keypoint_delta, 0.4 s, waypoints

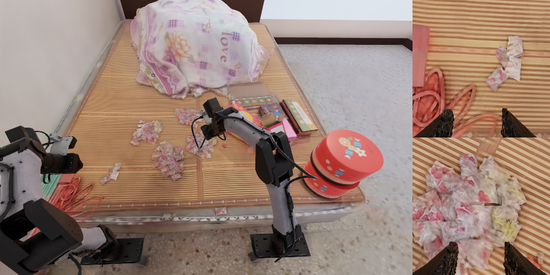R 29 702 576, -21 89 39, 88 1 47, 39. L -479 619 344, -2 91 42, 100 0 7, 39. Camera 801, 2 78 62, 100 -2 0

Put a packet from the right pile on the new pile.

R484513509499500499489501498 L500500500496500499505500500
